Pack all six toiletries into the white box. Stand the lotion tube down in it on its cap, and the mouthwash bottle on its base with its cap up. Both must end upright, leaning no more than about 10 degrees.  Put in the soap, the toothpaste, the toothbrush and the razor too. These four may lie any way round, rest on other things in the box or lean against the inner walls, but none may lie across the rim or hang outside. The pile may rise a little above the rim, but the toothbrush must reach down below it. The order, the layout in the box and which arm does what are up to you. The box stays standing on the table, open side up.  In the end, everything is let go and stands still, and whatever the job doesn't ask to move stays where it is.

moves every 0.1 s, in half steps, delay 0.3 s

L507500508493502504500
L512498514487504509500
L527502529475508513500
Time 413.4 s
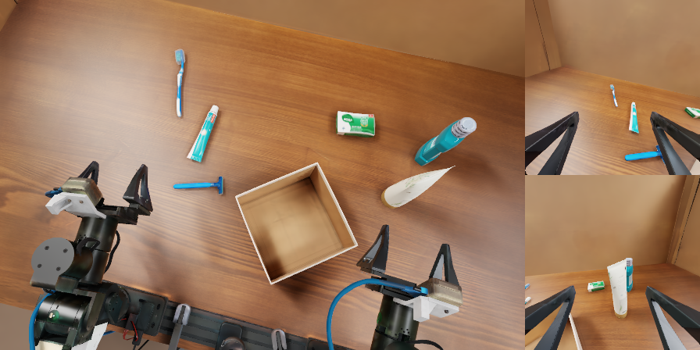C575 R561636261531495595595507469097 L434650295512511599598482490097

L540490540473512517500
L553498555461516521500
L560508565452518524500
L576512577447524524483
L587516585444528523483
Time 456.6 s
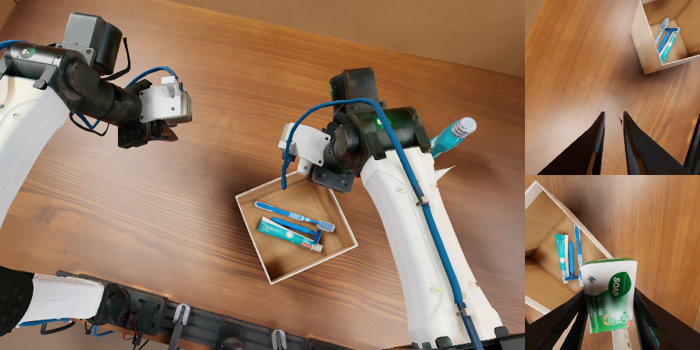C575 R526653292489598515533489594054 L459648309547588505512500401024

R480544429502510495490
R497570456499508494490
R508588468495506491490
R515590478495506491490
R516588480493504492490
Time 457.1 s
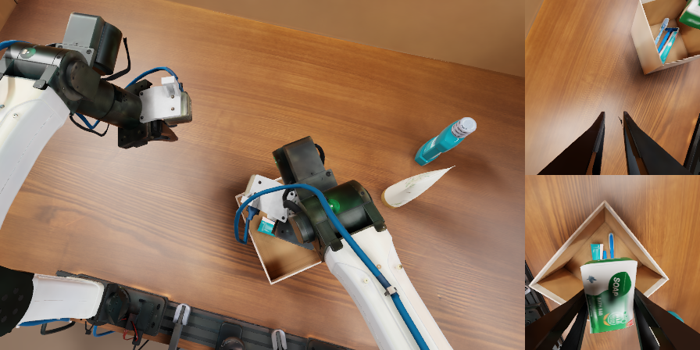C575 R513658273491598516537488592054 L459648309547588505512500401024

R515588481494502494490
R515588481494502494490
R516566482497500495490
R514546483503500496490
R511526487
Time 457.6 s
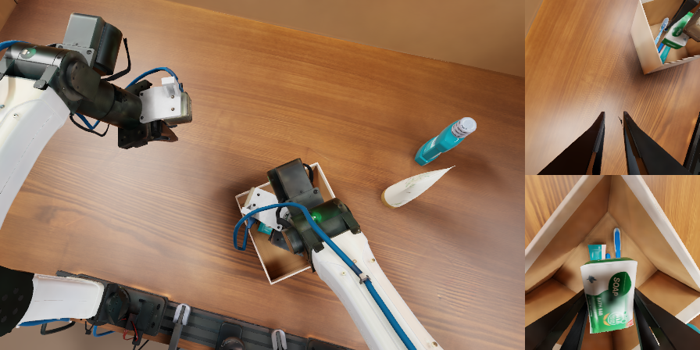C575 R513674272492598517539487591054 L459648309547588505512499401024

R513516486
R511508487
R512508489
R512508489
R512508489
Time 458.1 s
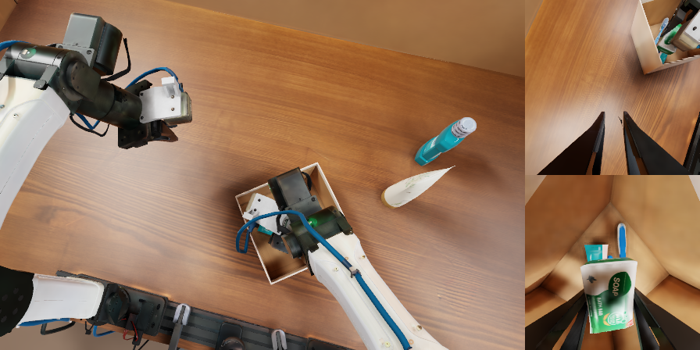C575 R513680271492598517539487591054 L459648309547588505512499401024

R510502490
R505496497
R503494501
R501496502
hold
hold
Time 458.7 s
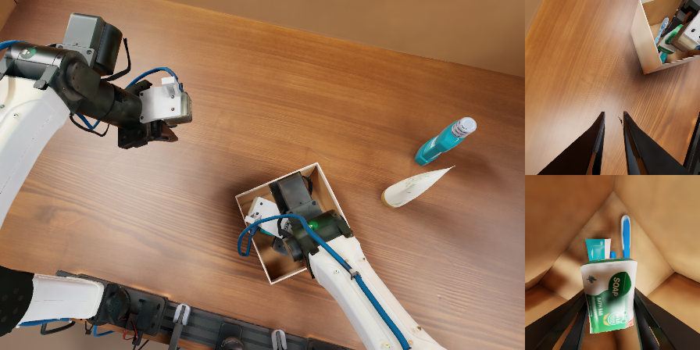C575 R515681269494598517539487591054 L459648309547588505512499401024

hold
R493478513506500503516
R488458525513500507516
R489432522513500507514
R492414518509500504500
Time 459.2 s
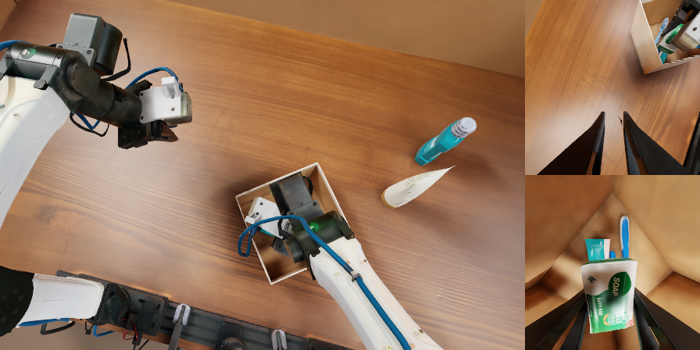C575 R515681270494598518539486591054 L459648309547588505512499401024

R498396517506498506500
R502384520506496511500
R519388531506498515500
R535398543506500519500
R567418561503510521500
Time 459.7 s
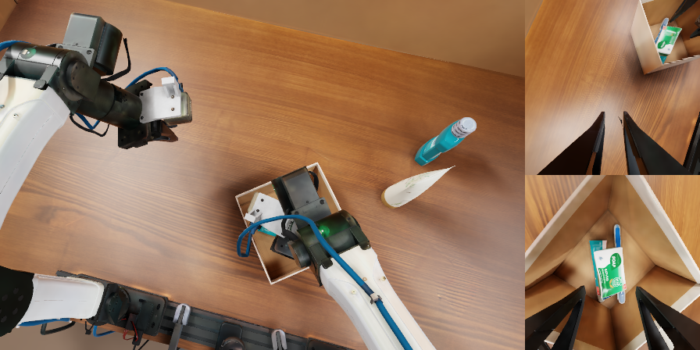C575 R515668270492598520539484591068 L459648309547588505512499401024

R592430573502516524500
R609434584503520526500
R614438584501520527500
R615436586505520529500
R616432587509520529500
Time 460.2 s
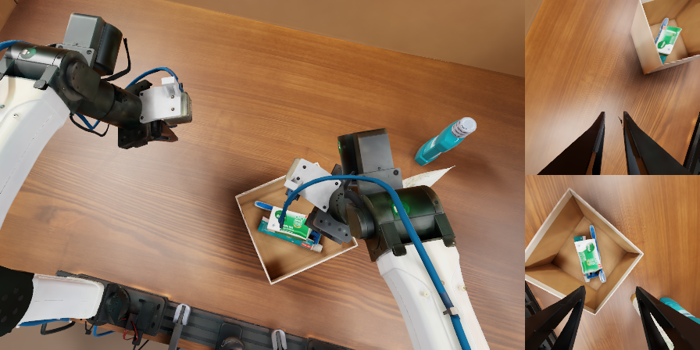C575 R530649279485596525550485585068 L459648309547588505512499401024

R619436585511518528500
R624440585512518530500
R632456579514516529500
R639468572517516527500
R644494556518514524500
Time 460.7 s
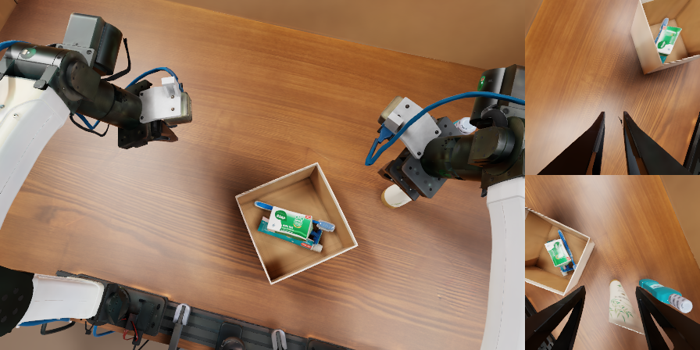C575 R558634295478592532569491572068 L459648309547588505512499401024

R646512546519512522500
R631538531515510519500
R617556523514508517500
R567578523502504517500
R530590529497500515500
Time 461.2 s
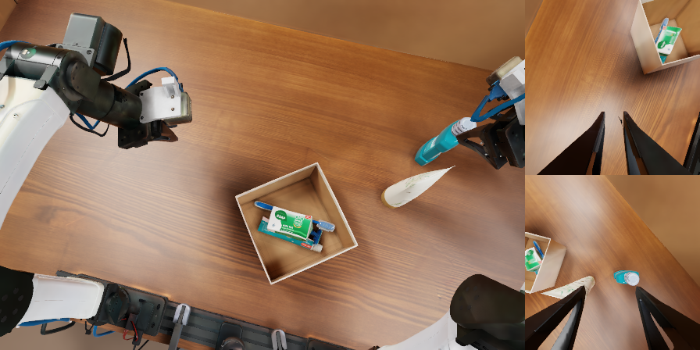C575 R590629305474586544580494559068 L459648309547588505512499401024

R504568525496496514500
R492550514494496515500
R491536509496496514500
R490530507498498513500
R492528507497498511500
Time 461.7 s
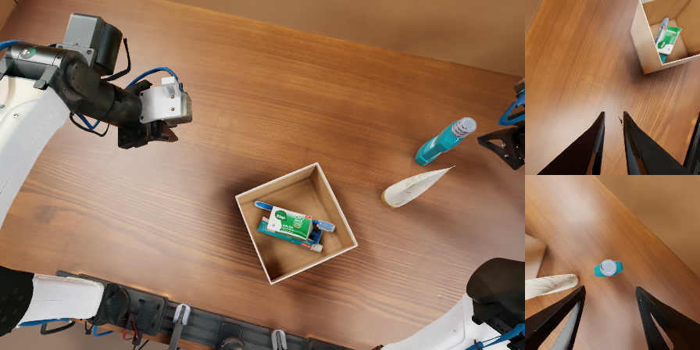C575 R603640308473584547583496556068 L459648309547588505512499401024

R492528507497498511500
R494524506498498508500
R496516505499498507500
R496506502
hold
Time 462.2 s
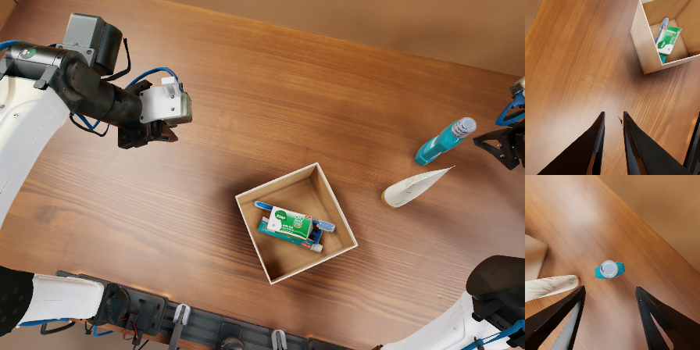C575 R603642309470583546583499556068 L459648309547588505512499401024

hold
hold
hold
R482502512500500496500
R462504527501502493500
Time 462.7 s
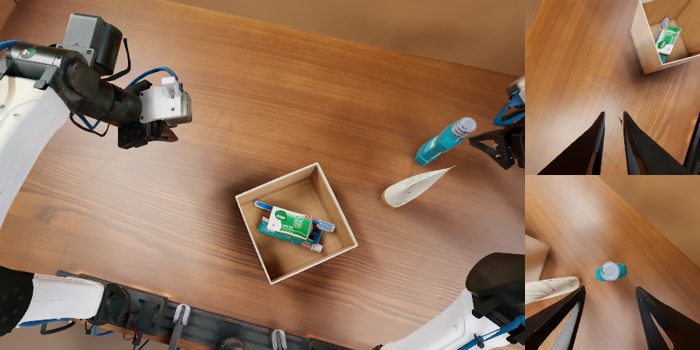C575 R602644309467583546582501557069 L459648309547588505512499401024

R455520534499502494500
R459512529502502495500
R490510515504506495500
R513518502502508499500
R515502494502508499500
R513488495504508498500
